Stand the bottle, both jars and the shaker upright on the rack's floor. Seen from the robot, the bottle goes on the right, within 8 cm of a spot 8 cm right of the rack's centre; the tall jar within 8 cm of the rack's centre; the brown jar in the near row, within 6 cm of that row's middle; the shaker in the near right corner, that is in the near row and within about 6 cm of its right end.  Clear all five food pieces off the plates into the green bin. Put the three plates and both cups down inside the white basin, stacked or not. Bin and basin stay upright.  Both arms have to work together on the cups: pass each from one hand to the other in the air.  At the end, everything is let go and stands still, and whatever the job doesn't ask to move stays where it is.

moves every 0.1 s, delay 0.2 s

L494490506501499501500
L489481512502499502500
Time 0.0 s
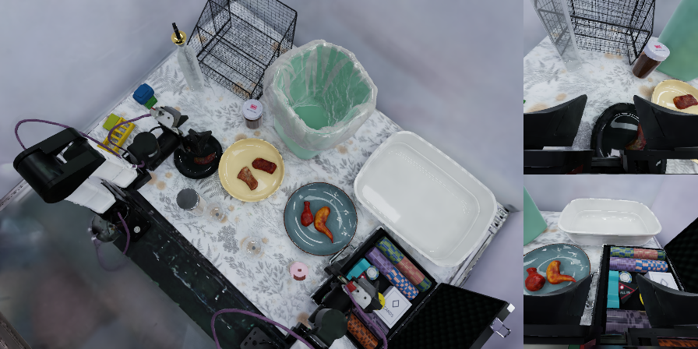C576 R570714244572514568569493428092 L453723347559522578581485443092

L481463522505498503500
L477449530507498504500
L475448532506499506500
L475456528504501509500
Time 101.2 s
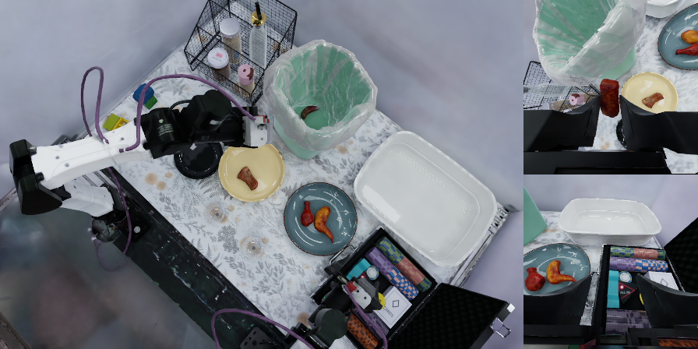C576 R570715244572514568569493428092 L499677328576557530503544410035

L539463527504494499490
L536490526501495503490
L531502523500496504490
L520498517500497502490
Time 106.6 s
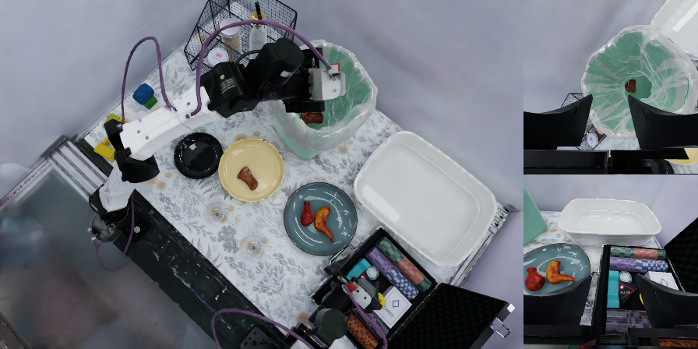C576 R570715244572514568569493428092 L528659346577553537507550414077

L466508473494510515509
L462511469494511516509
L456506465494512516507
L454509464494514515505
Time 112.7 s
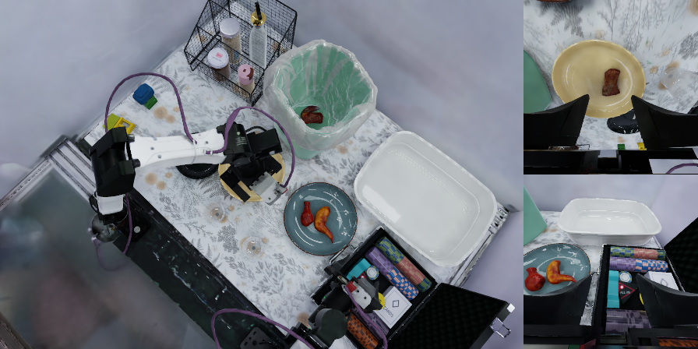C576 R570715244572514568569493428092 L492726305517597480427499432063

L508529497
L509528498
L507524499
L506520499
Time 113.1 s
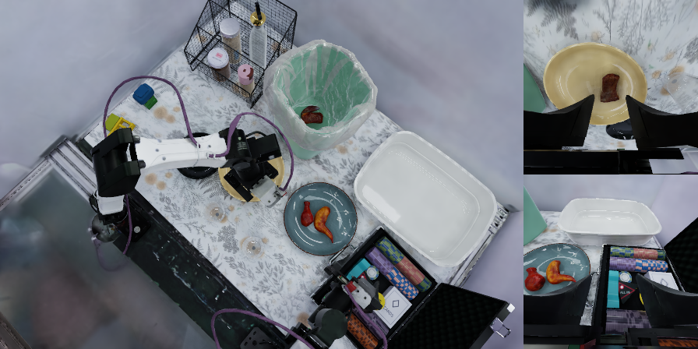C576 R570715244572514568569493428092 L492731304517597480427499432062

L504516499
L503514499
L503513499
L502513499
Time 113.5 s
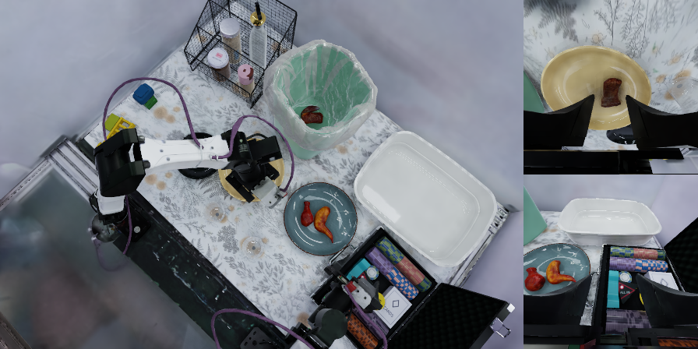C576 R570715244572514568569493428092 L493733304518596481427500432062

L502513499
L501511499
L500507500501500501460
L500502501501500500460
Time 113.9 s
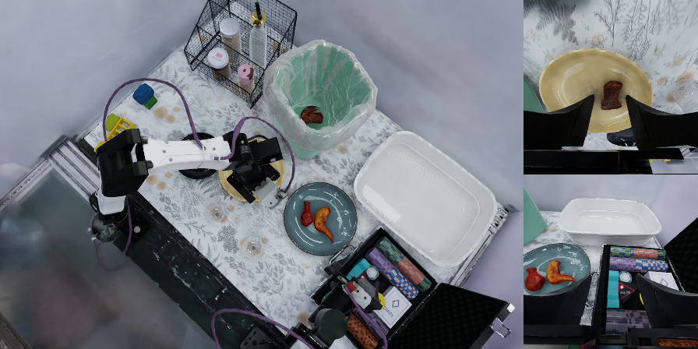C576 R570715244572514568569493428092 L493736304517597481427499432062

L500500502500500500460
L500500502500500500475
L500500502500500500475
L500500501500500500475
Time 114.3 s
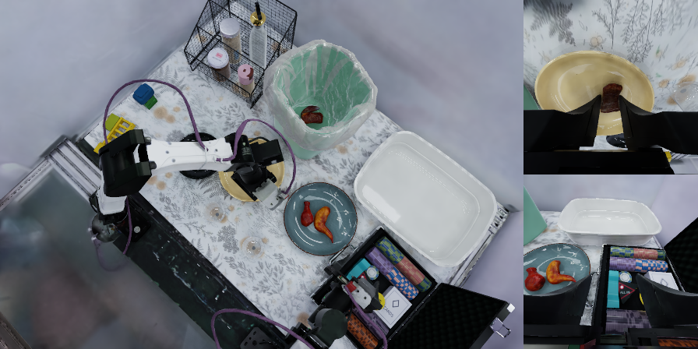C576 R570715244572514568569493428092 L493736304517597481427500432034

L500490502
L500479501
L501464508502496496490
L503449514503492491490
L505442521504487485490
L507436526506484479490
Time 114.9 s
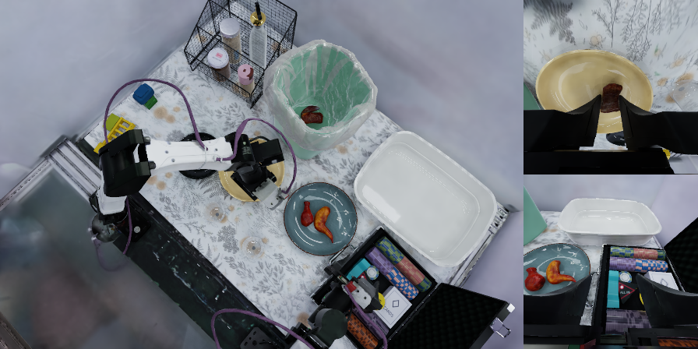C576 R570715244572514568569493428092 L493734304517597482427500431034

L508436531507481476490
L508442531507481476490
L511441529506481476490
L513438528506480476490
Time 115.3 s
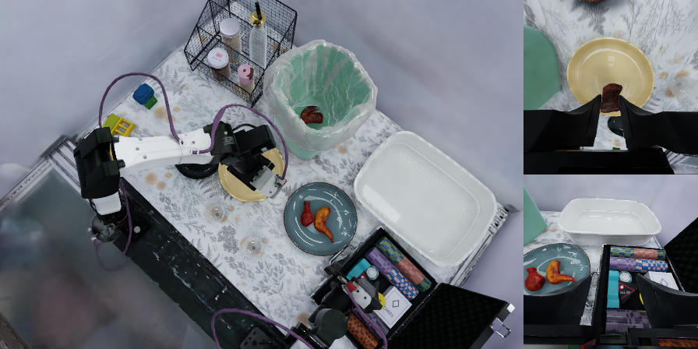C576 R570715244572514568569493428092 L494719311535593491440515422034

L515428526507480475490
L515421525507480474490
L516413523508480473490
L514427519506484478490
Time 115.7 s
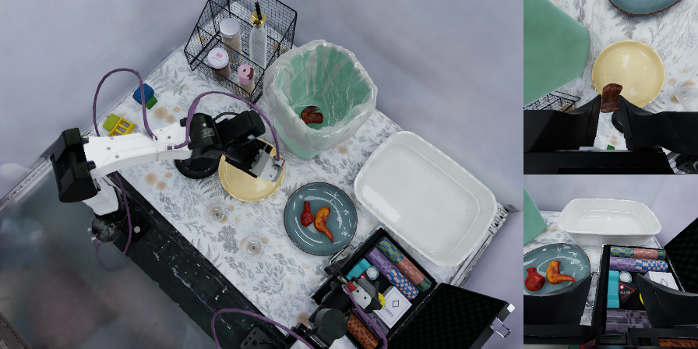C576 R570715244572514568569493428092 L496706317551586503457528414034

L516419520507484477490
L515413519507483476490
L512426516506486480490
L511417515507485477490
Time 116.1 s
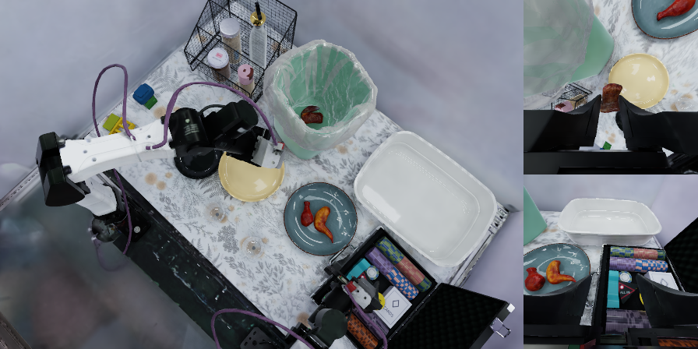C576 R570715244572514568569493428092 L500692321561577515474538411034

L513415518507485477490
L512427516506488480490
L517421518506487479490
L522441522504489483490
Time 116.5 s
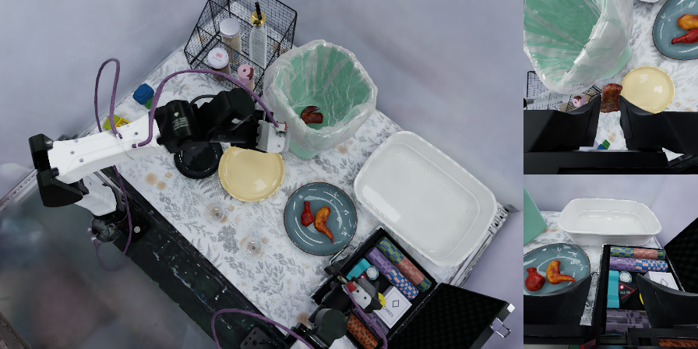C576 R570715244572514568569493428092 L504674326570566528493545411034

L530451527503491486490
L535464530503492489490
L524477522502494493490
L522484524501495495490
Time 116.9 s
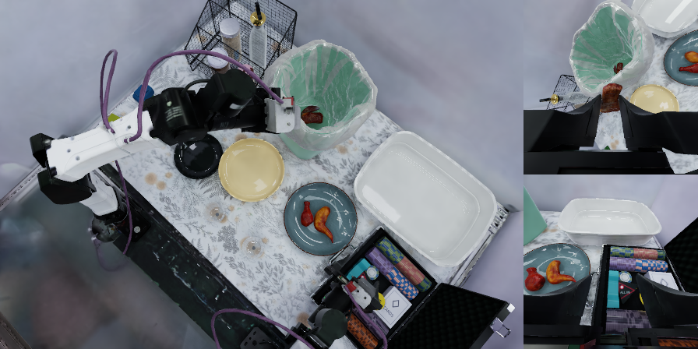C576 R570715244572514568569493428092 L513661332576556535504549413034

L521484527501497495490
L529480534501497494490
L521483528501497495490
L520494523501499497490
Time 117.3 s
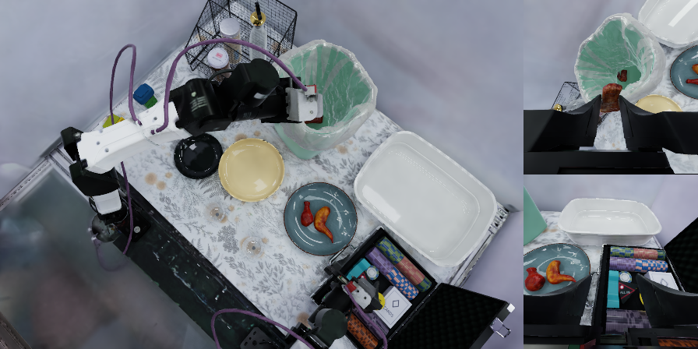C576 R570715244572514568569493428092 L522661339575554538508549413034

L520502519
L522498518501501496490
L522507519501500496490
L519516518501500497490
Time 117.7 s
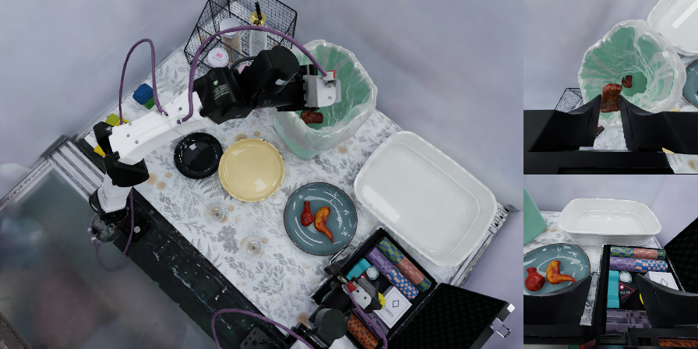C576 R570715244572514568569493428092 L531664345575554538509549413034

L513508513502500496490
L516507514503501494490
L518507514503501493490
L519506515503501492490
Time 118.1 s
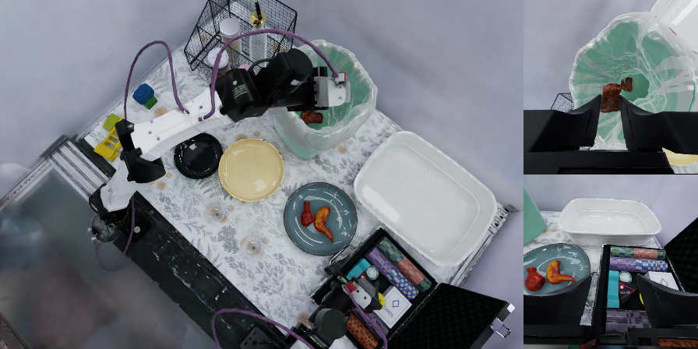C576 R570715244572514568569493428092 L534674347572558538508547412034

L516501514503500493490
L514499513503500493490
L513495513503500493490
L512492513504500492490
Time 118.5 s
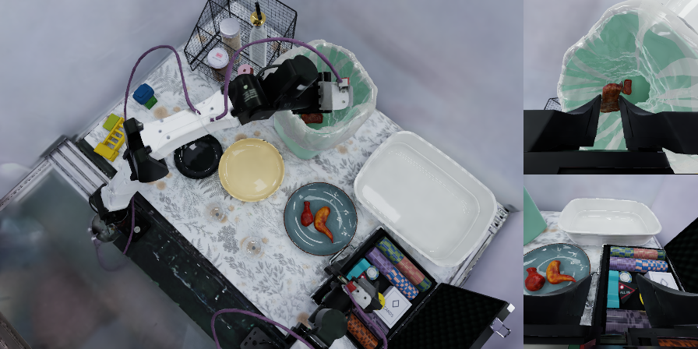C576 R570715244572514568569493428092 L538681349573558537508547412034

L511493512503500493490
L510493512503500493490
L510493511503500494490
L509493511503500494490
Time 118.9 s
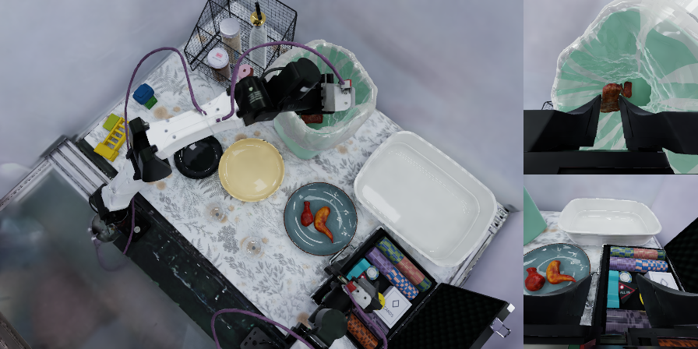C576 R570715244572514568569493428092 L540683350573557538508548412034

L509493511503500494490
L508490511503500494490
L506487510503500493490
L505485510503500494490
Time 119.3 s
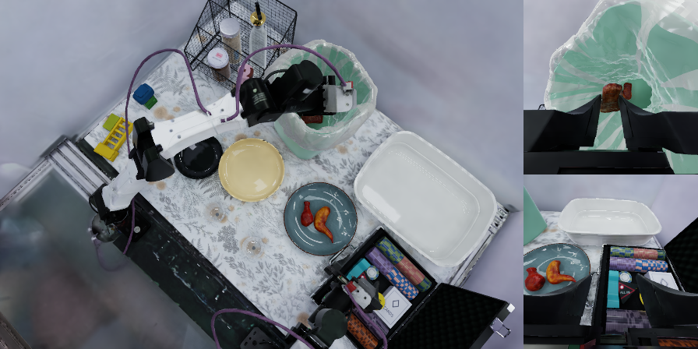C576 R570715244572514568569493428092 L542686351573557538508547412034

L504483509503500493490
L504481509503500494490
L504481509503500494490
L503483508503500494490
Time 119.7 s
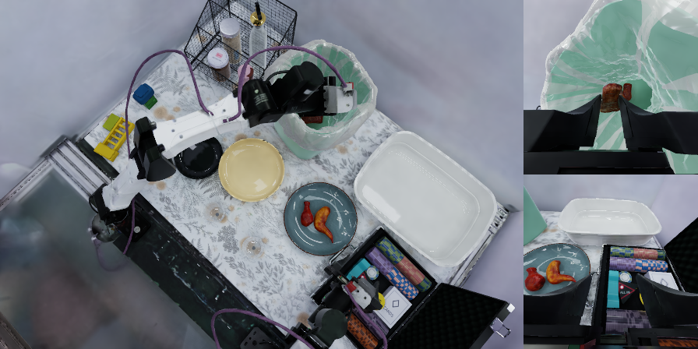C576 R570715244572514568569493428092 L542687351574556538508548412034

L503484506503501495490
L503487502502501496490
L502491499
L500493498
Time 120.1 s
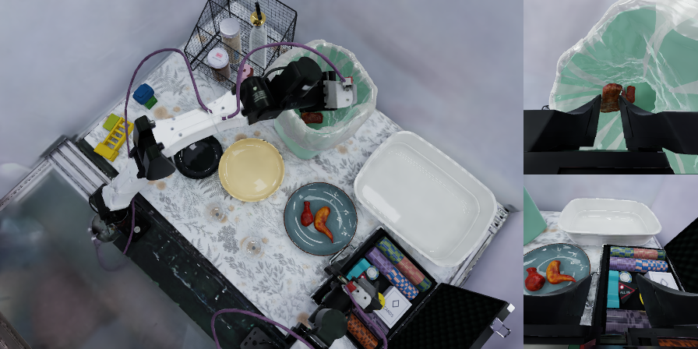C576 R570715244572514568569493428092 L543684354576553539511549413034

L500494498
L500495498
L499495498
L499495498
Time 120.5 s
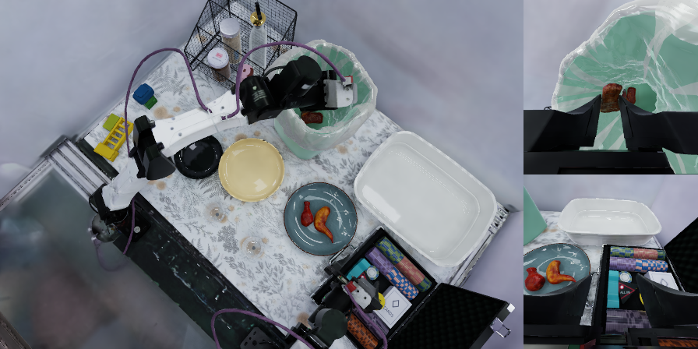C576 R570715244572514568569493428092 L543684354576552539511549413034

L499497498
L499498498
L499498498
L499498498
L499498499
L499498499
L499498499
L499498499
L498498500
L498498500
R498500503497496500500 L498498500500500500526
R496499505494491500500 L499498499500500500526
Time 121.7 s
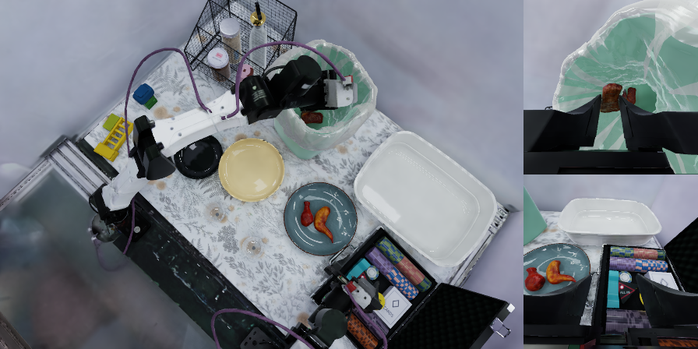C576 R570715244572514568569493428092 L543683354576552539511549414034

R494499509489485501500 L493487497500500500524
R493498513486480501500 L487478494
R490501516484477501500 L480467491
R487509514482477503500 L475461489
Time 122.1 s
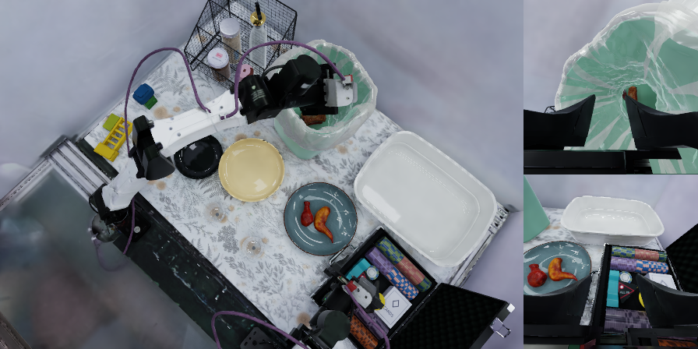C576 R570712246567516572574489434092 L542681353577551539511549414058

R485515511482479504500 L475464489499499501500
R486513509483480504500 L470471493497495500500
R487509509485481502500 L464479496495492500500
R488505509486481502500 L458487500493488500500
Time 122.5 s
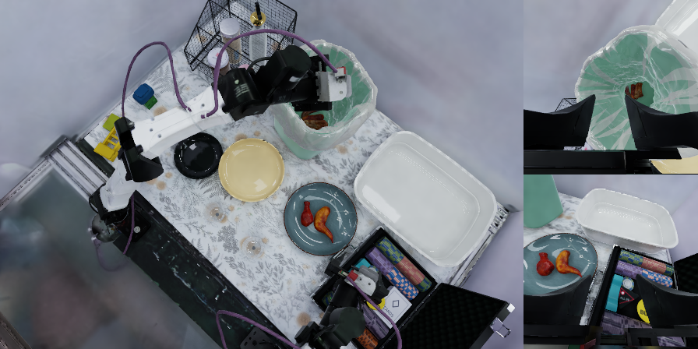C576 R568713250553528580585483450092 L535667350578549540512550414058

R490504507490485501500 L467497502494489501500
R490503506490485501500 L466501508493487500500
R490504505490485501500 L464506511492485500500
R490502507489484501500 L458509512490483500500
